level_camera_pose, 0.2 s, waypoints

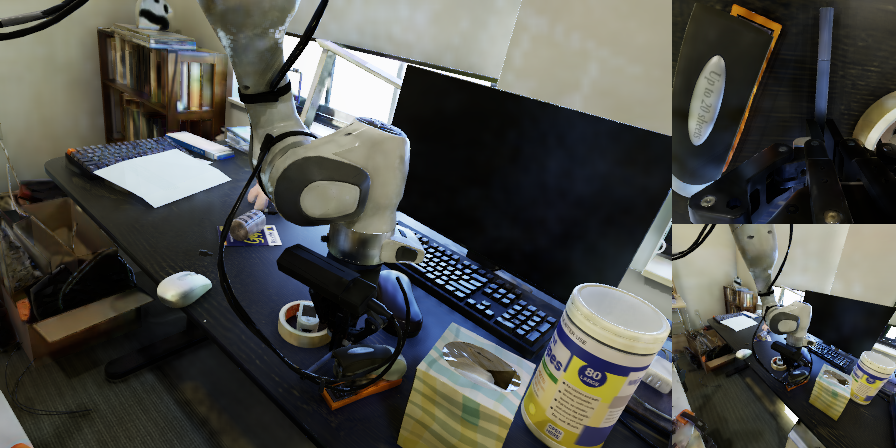R 74 460 534, 0 100 -2, -79 1 61, 8. Camera 483, 6 43 90, 99 -15 0
R518615384500600498421501561008

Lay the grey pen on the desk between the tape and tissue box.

R521615386500600499423500564000
